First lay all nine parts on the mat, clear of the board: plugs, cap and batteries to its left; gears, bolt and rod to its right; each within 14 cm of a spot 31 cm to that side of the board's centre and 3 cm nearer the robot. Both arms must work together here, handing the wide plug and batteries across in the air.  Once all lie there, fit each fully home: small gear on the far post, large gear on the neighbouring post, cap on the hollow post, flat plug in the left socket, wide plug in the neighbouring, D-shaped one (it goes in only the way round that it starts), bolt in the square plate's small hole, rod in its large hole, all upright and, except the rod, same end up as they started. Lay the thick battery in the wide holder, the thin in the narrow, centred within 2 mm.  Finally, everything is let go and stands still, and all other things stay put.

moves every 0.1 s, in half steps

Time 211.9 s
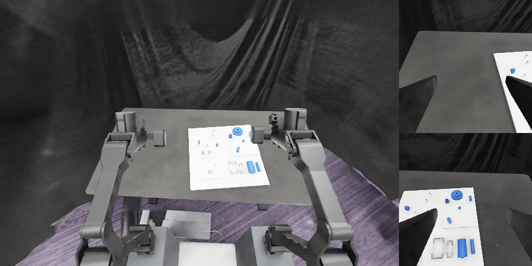C551 R566638361499561579600501501087 L443642362501565576600501499087

R497510508496498500500
R486538526487496500500
R473576547475492498500
R458612561463488497500
R449638563456486496500
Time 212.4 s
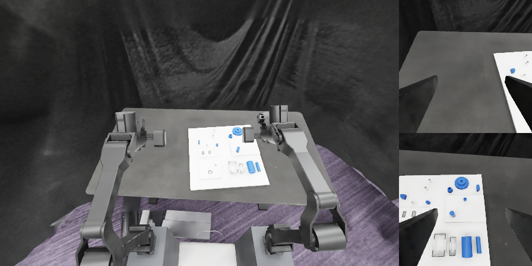C551 R559656370495576565600501507086 L443642362501565576600501499085

R442652555454484495500
R441658540455484494500
R448644526462486493500
R459618512469488494500
R476572505480492496500
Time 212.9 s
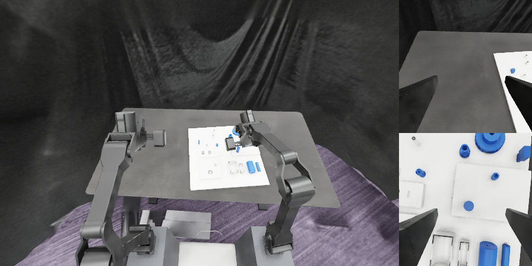C551 R547690377493593535598500518086 L443642362501565576600501499085

R490528502492498497500
R498504501
hold
hold
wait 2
R501510506502500499460
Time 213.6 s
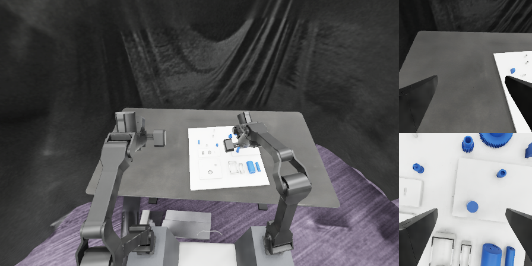C551 R546692377494594533598500519079 L443642362501565576600501499085

R501520511502498499460
R499518507500498500461
R500520504500500500483
R501524506
R500526504
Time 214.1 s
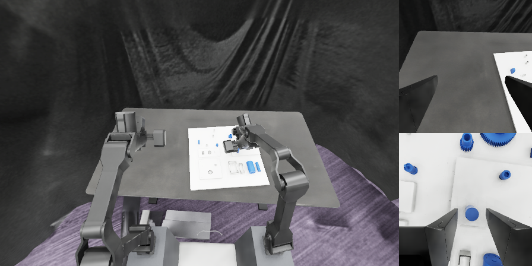C551 R547697379494594534598499519035 L443642362501565576600501499085

R499520503
R501510502500500500475
R501504502500500500475
R500500500500500500488
hold
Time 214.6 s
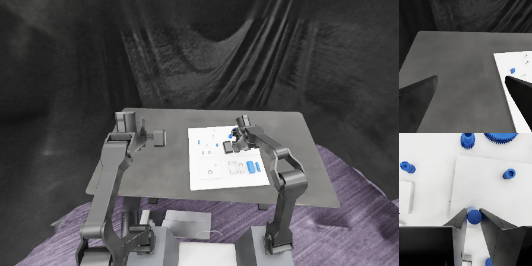C551 R546699379494594534598500519013 L443642362501565576600501499085

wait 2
R500486500500500500505
R499470498
R511448499
R522438499
R526442499
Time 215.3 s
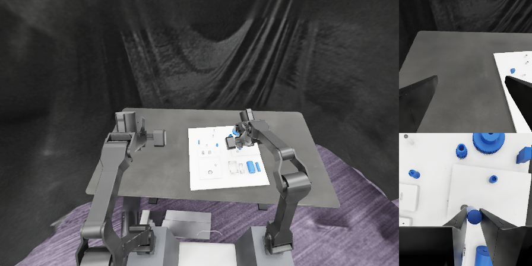C551 R550689379495594534598499519013 L443642362501565576600501499085

R522452501
R512474501
R504490500
hold
hold
R513506505500504500500
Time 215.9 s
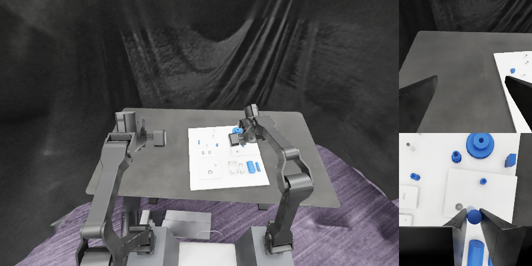C551 R552684379494594534598499519013 L443642362501565576600501499086

R555512519500516500500
R611524531500530500500
R660534533500544500500
R688540522500550500500
R697542509500552500500
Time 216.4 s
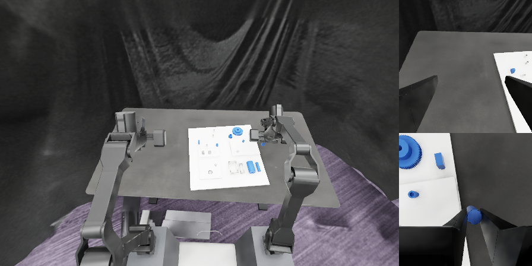C551 R585692385505594534599499487013 L443642362501565576600501499086

R686540492500548500500
R650532482500538500500
R594522485500524500500
R535510495500510500500
R506502499
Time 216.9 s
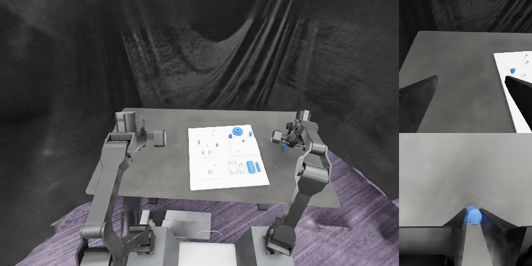C551 R611698383513594531593499464013 L443642362501565576600501499086

hold
hold
hold
R500506500
R501514502
R500518500
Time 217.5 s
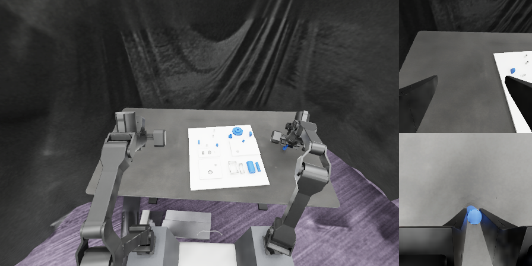C551 R611699383513594532593499464013 L443642362501565576600501499086

R500514500
R499510498499500503521
R499506498499500503521
R499502498500500500513
hold
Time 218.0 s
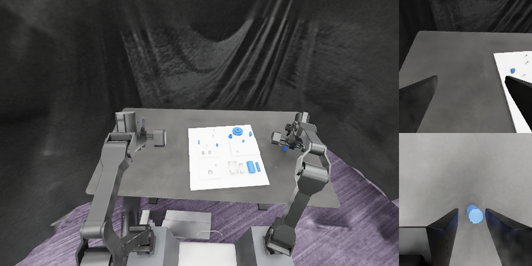C551 R611701383513594531593500464034 L443642362501565576600501499086

hold
hold
hold
R500482500
R499462498
R500446500
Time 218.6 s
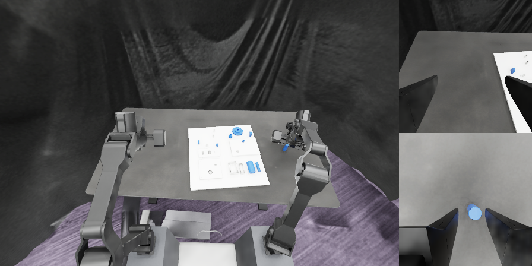C551 R611696383513594531593500464034 L443642362501565576600501499086

R500442500
R500464500
R500488500
hold
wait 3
R476504511500494500500
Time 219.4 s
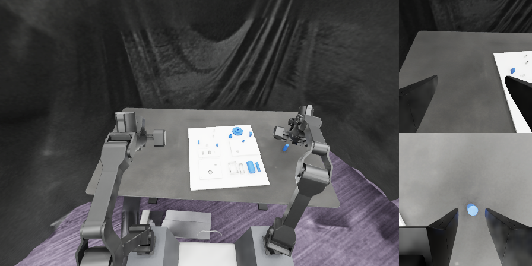C551 R611690383513594532593500464034 L443642362501565576600501499086

R416510532500478500500
R340518553500460500500
R287526553500450500500
R271528538500446500500
R299524517500452500500
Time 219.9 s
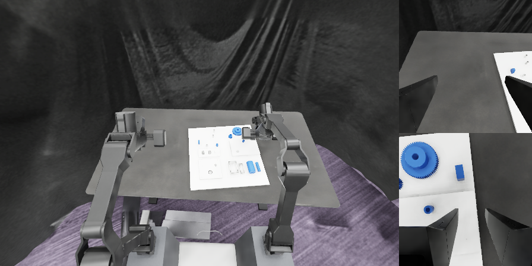C551 R568695393501594534600499500034 L443642362501565576600501499086

R369516503500470500500
R449506499500488500500
R494502501
hold
hold
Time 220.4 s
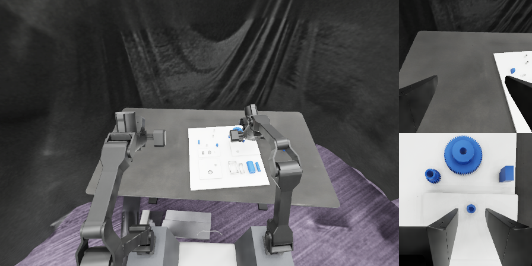C551 R556697393497594534600500509034 L443642362501565576600501499086

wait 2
R499508503
R498516505
R500522504
R499522503
R501516502
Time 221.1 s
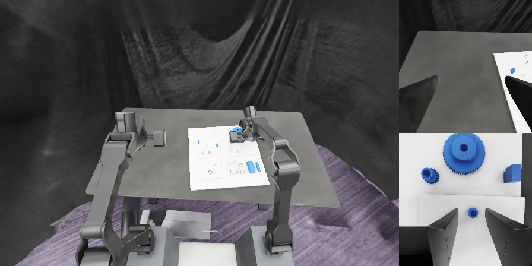C551 R556701394497594534600500510034 L443642362501565576600501499086

R501514502
R500508500500500500473
R500504500500500500473
R500502500500500500487
hold
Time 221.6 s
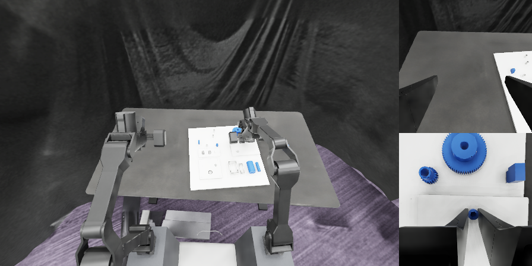C551 R556702394497594534600500510009 L443642362501565576600501499086

hold
hold
R499484498
R501470497
R514448496
R523436492
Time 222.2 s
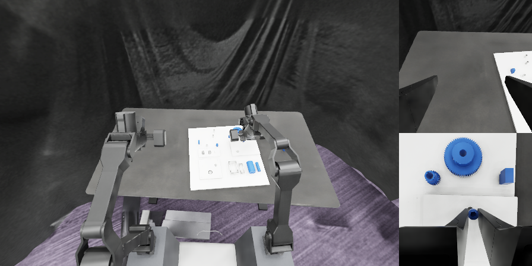C551 R557697394497594534600500510009 L443642362501565576600501499086

R524440491
R523450494
R511474495
R504490498
hold
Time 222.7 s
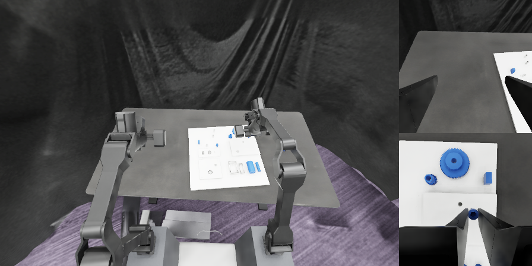C551 R561687392497594534600499509009 L443642362501565576600501499086

hold
R522508499499506498500
R577530491500522500500
R639554476500538500500
R670564458498546501500
R654558447498544501500
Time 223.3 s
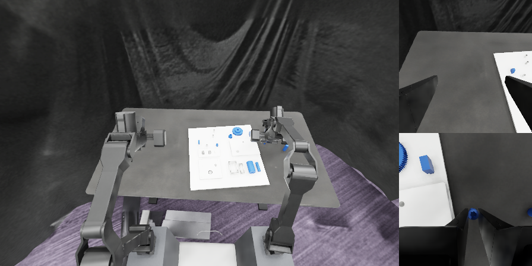C551 R587697386506594533599499484009 L443642362501565576600501499086

R601540456500530500500
R541516479502512499500
R507502497
hold
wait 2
R501506502
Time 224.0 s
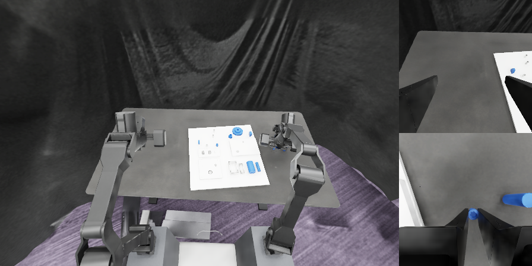C551 R596700382509594533597499475009 L443642362501565576600501499086

R501516502
R500516500
R499514498
R499508498498500501521
R499504498498500501521
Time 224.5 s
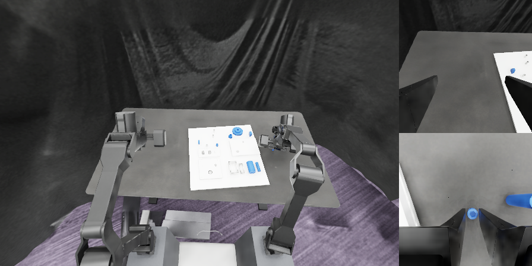C551 R596703382509594533597499475025 L443642362501565576600501499086

R500500500500500500513
hold
hold
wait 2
R497480499
R497458499
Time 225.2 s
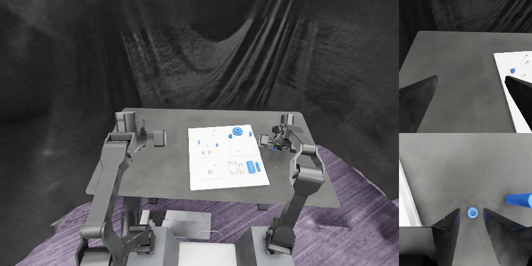C551 R596701382509594532597499475029 L443642362501565576600501499086

R488444503
R480440509
R484464507
R496488502
hold
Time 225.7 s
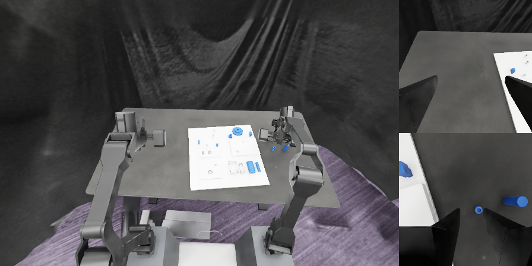C551 R593692383508594533597500476029 L443642362501565576600501499086

hold
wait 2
R481500515500496500500
R427504551500480500500
R357510587500462500500
R301516598500450500500
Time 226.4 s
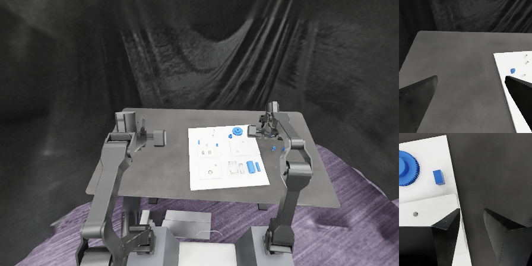C551 R575694395503594534600499492029 L443642362501565576600501499086

R278524582500446500500
R295524552502454499500
R360518526502470499500
R444508508500488500500
R495500502
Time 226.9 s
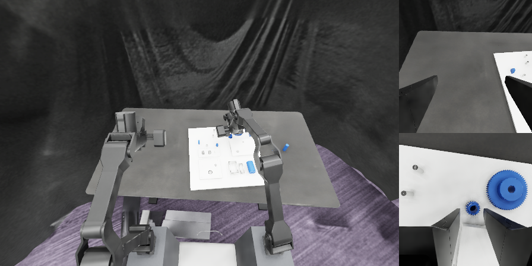C551 R540699404494594533598499520029 L443642362501565576600501499086

R504500500
hold
hold
hold
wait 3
R499512503
